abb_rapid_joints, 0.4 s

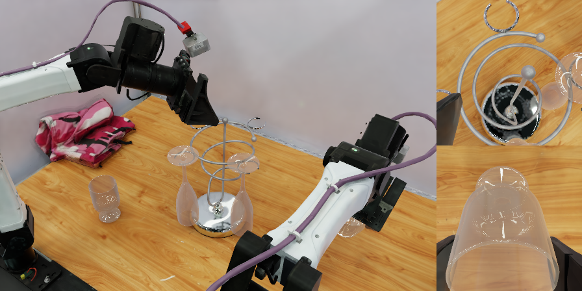R joints -5 83 82 -49 -5 3, 363 -317 224, 63 4 -77, -6 -99 -10, 67. L joints -37 89 97 -32 2 -2, 366 24 344, 71 -58 -40, -61 -79 7, 92. Camera -237 -397 820, 66 43 -62, 55 -84 0
T_ROB_R: MoveAbsJ [-4.7,82.7,82.1,-49.4,-4.9,2.6], vmax, fine, tool0;
T_ROB_R: g_MoveTo 66.9;
T_ROB_L: MoveAbsJ [-37.3,88.9,97.4,-31.5,2.2,-2.0], vmax, fine, tool0;
T_ROB_L: g_MoveTo 92.5;

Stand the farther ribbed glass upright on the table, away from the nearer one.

T_ROB_R: MoveAbsJ [-15.8,93.9,87.8,-67.2,2.6,0.5], vmax, fine, tool0;
T_ROB_R: g_MoveTo 51.6;
T_ROB_L: MoveAbsJ [-38.7,87.9,97.6,-35.2,-0.4,1.2], vmax, fine, tool0;
T_ROB_L: g_MoveTo 93.2;
